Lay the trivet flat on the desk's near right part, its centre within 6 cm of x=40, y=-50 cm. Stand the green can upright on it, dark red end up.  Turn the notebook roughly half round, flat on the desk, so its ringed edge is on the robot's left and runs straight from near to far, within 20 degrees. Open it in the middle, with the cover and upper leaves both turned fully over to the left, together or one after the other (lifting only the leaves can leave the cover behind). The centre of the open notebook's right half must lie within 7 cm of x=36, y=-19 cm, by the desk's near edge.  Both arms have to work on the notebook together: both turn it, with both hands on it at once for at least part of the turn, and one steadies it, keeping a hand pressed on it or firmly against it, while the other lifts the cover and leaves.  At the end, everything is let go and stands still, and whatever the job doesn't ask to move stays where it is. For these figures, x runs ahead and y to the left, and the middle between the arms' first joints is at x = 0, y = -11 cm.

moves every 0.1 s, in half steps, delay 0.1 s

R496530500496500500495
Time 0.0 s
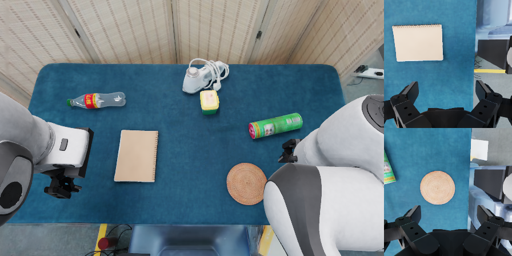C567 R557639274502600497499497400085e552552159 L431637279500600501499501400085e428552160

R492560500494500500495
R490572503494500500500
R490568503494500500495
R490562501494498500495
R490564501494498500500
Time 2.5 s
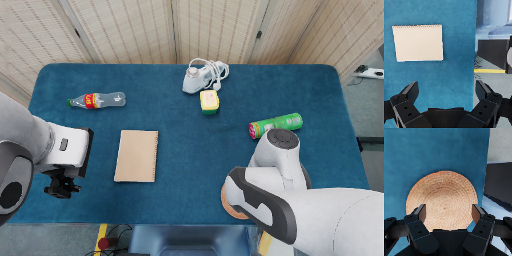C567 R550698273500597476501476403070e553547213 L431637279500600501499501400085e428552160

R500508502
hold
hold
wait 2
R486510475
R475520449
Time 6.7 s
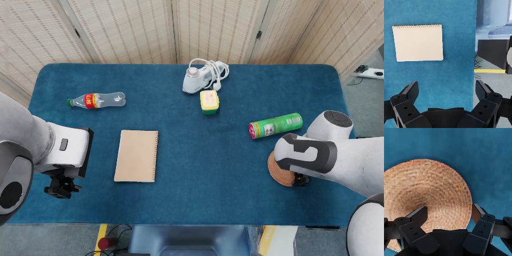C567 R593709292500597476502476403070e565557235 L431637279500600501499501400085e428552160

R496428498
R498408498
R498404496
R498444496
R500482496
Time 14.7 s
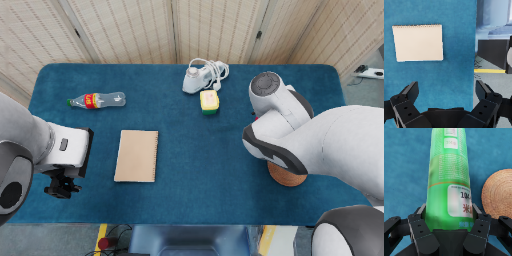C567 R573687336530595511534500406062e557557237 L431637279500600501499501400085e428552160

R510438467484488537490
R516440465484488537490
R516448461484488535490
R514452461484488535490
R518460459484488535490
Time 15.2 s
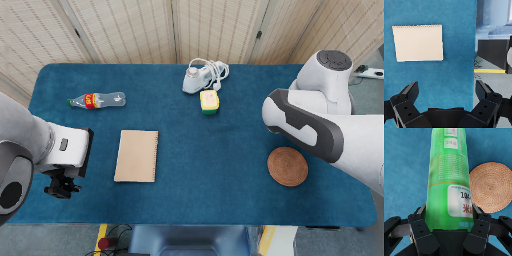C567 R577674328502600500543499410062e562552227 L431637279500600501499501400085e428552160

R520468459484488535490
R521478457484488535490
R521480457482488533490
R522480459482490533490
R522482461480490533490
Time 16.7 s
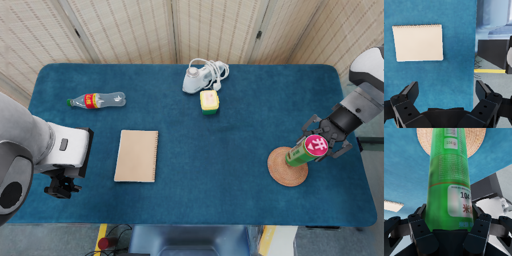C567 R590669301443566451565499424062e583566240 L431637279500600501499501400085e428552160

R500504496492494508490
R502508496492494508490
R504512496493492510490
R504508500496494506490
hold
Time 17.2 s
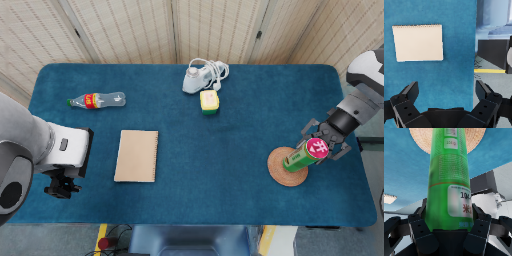C567 R591672300441557443569500428062e587572245 L431637279500600501499501400085e428552160

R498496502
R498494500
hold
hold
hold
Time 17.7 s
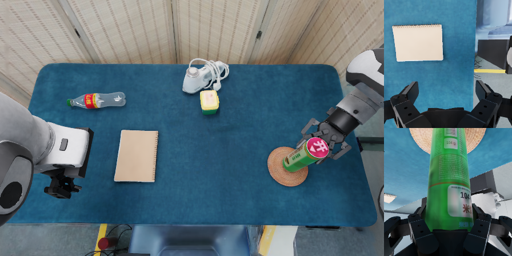C567 R591671300441557443570500428062e587573246 L431637279500600501499501400085e428552160

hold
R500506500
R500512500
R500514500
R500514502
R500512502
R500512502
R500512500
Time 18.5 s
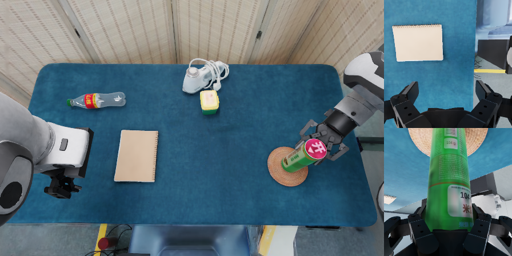C567 R591674300441557443570500428062e587574246 L431637279500600501499501400085e428552160

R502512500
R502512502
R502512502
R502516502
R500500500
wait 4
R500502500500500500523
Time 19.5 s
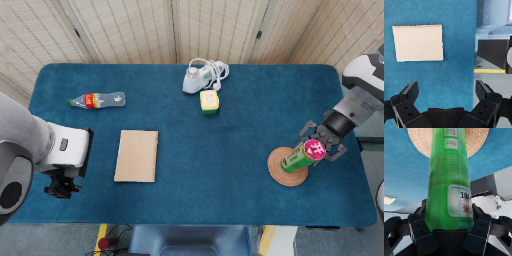C567 R591675299441557443570500428062e587574247 L431637279500600501499501400085e428552160

R500502500500500500523
R500502500500500500523
R500500500500500500515
R500500500500500500506
hold
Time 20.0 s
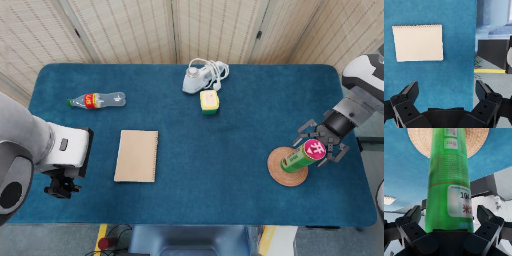C567 R591675299441557443570500428085e588575247 L431637279500600501499501400085e428552161

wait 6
R517482517 L501508514498492498500
R534464534 L502516526496484496500
R547450545 L502520538496482496500
R532468528 L502512528498490498500
R525470523 L503510524498488498494
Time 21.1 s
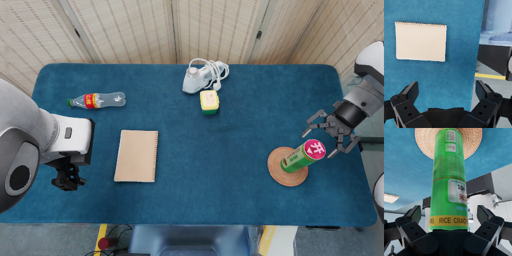C567 R598668306441558444569500428085e590578249 L432640284502600498509498400085e429549169

R528460526502498500500 L504514526496484496494
R538440538 L502522538496482494500
R528458524 L502514528498488496500
R492470496506496502500 L502512526498486496500
R461470478512492501500 L504514530496482496500
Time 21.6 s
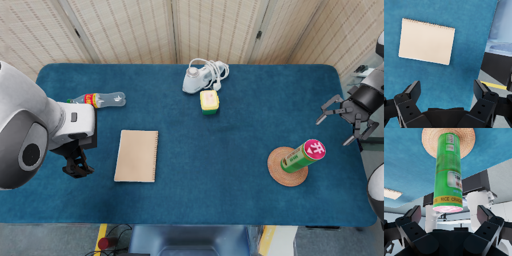C567 R603659311442559444571503429085e590580249 L432643290506600496522495403079e429546179

R454456475514494499500 L502520538496484496500
R450468475512496499500 L504522538496484496495
R442500475512496503500 L504516532496482496495
R430512472512494501500 L502518532496482496500
R451498481508496500500 L502514526498488496500
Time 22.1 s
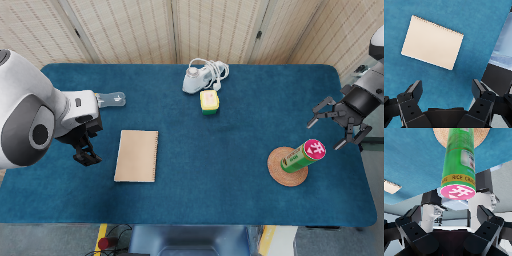C567 R589653305445565448575511435085e582566240 L432648298510599494537490408074e429544189

R453492483508496500500 L503514524498488496500
R447502483510496501500 L504514526498484496500
R428508476514494501500 L502522536496482496500
R447498483510496499500 L502518526496488496500
R455500487508498500500 L503514524498490496495
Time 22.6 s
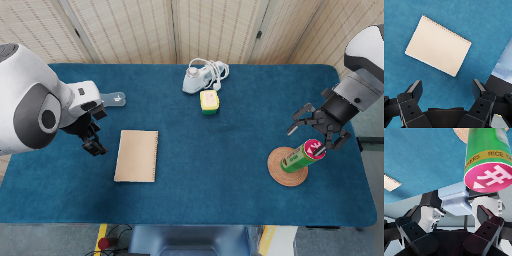C567 R575652300448570451578516440085e573556231 L433653305514599492548486413074e429544199

R449510487510498501500 L504512526498484496495
R427514480512494501500 L504522534496482496500
R445504485510496499500 L502520526496488498500
R453502491510496499500 L503514524498488496500
R449510491510496501500 L504514526498484496500
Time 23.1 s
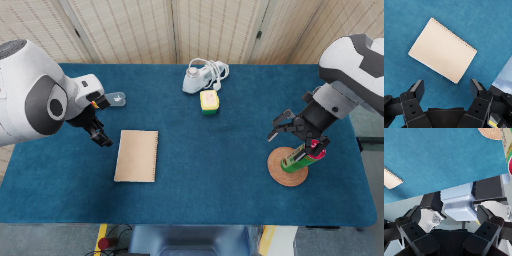C567 R562653298450574455580521444085e566551224 L434657310517598492558483421069e429545208

R427514482512494501500 L504522534496482496500
R445508487508496500500 L502520526496490498500
R453506491508498500500 L503514524498490496494
R449512493510498501500 L504514526498484496494
R425518488514494501500 L504526532496482494500
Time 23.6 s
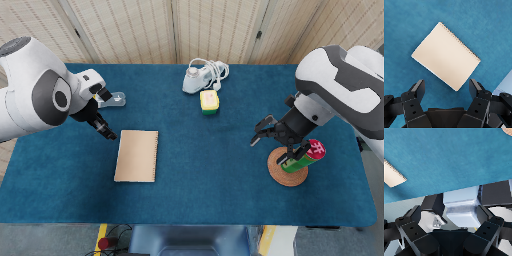C567 R549656295451577459582525450085e561548218 L434660316521597491567479428065e428546214

R445510487510496499500 L503522524498488496500
R453506491508498500500 L503516524498488496500
R451510493510498501500 L501514524498484496500
R427518488512494501500 L504524532496482496500
R445512489510496499500 L501522524498488498500
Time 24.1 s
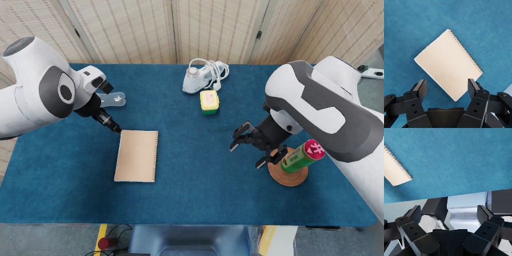C567 R532660292453581465585531457085e554546212 L435667323526596492576475441063e427549223

R453510493508496500493 L505518522498488498500
R450512495510496501493 L505516524496484496500
R425518488512494501495 L506528532496482494500
R447512489510498499500 L501522524498490496500
R457508493508498500495 L503518520498488496500
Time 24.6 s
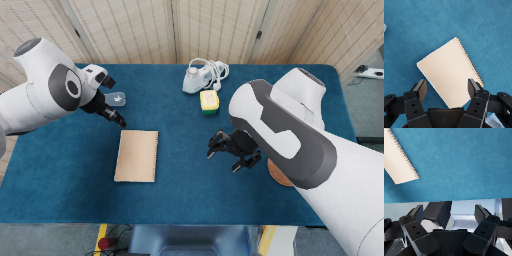C567 R519663290455584469587534464078e550545208 L436672328529595492582471450063e427551230

R450512495510496501495 L503516522498484496500
R423518491512494501500 L504528530496482496500
R445514491510496499500 L503526522498488498500
R458510495508498500495 L505520520498488496500
R450512495510496501495 L507520522498484496500
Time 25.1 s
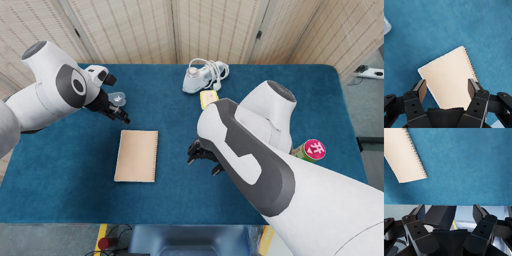C567 R506666288456586475588536470072e547545204 L436677333532595494587468461063e426555236

R423520489512494501500 L506530526496482494500
R445516491508498500500 L503526520498490496500
R456514497508498502495 L505520518498490496500
R450516499510496501495 L505522520498484496500
R425524490512494501500 L507534524496482496500
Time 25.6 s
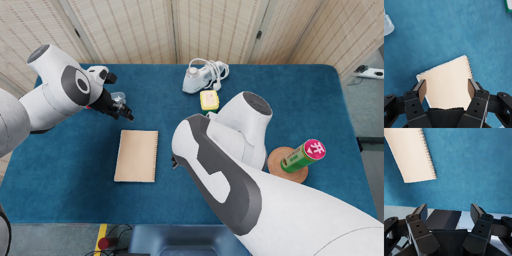C567 R491670286456588481589540479062e544545204 L438683338536593496590464475063e426558242

R447516489508496500500 L505528516498488498500
R458514497508498502500 L507522514498488498500
R450518499510496501500 L509522515498484496500
R423528491512494501500 L509536515496482494500
R445520491508496500500 L507530514498488496500
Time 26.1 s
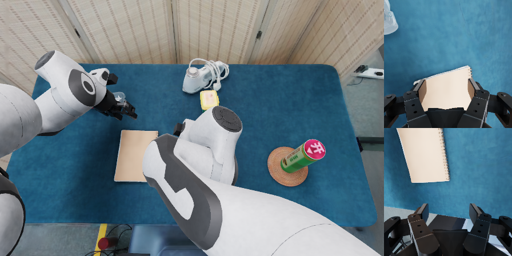C567 R475675283458590488590541488062e542546208 L439690341539592498591461489063e426562247

R458518499508498502500 L507524510498488496500
R452522499510496501500 L509524510498484496500
R427532490512494501500 L510538507496482496500
R449524491508498500500 L506532508498488498500
R460524500506498500500 L504510506
